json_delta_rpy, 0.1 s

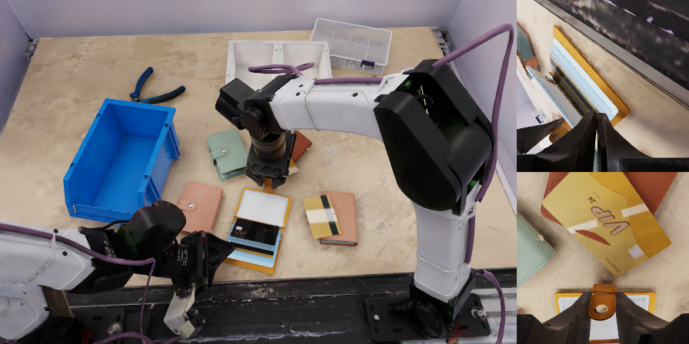R 275 -52 35, 26 -10 -96, -29 -96 2, 20. L 129 34 25, 4 -75 -67, -2 67 -75, 0. Camera -119 -15 702, 53 -2 -85, -4 -100 0

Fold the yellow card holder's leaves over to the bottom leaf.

{"right": {"position": {"x": 0.9, "y": -0.7, "z": 0.5}, "grip": 0.19}}
